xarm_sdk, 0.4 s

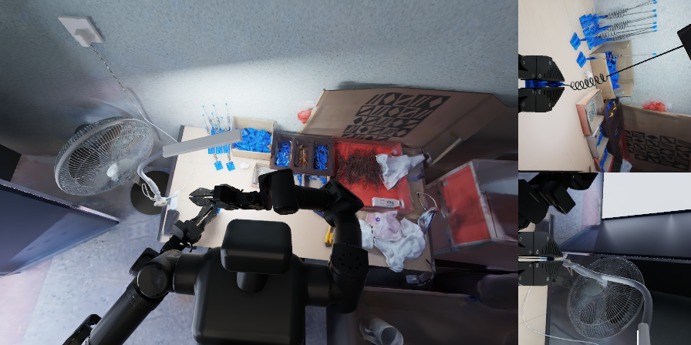R 247 227 268, 7 89 -46, 100 -4 8, 5. L 253 183 91, 80 -49 -34, -52 -85 -1, 8. Camera 37 -10 1157, 34 1 -94, 6 -100 1
right.set_servo_cartesian([247.3, 227.4, 268.2, 170.5, -62.5, 96.1])
right.set_gripper_position(39)
left.set_servo_cartesian([253.0, 183.3, 90.7, -178.8, -70.0, -32.8])
left.set_gripper_position(61)

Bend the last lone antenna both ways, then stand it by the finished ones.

right.set_servo_cartesian([246.6, 257.8, 252.8, 171.4, -62.6, 95.7])
right.set_gripper_position(0)
left.set_servo_cartesian([253.0, 183.3, 90.7, -178.8, -70.1, -32.9])
left.set_gripper_position(0)
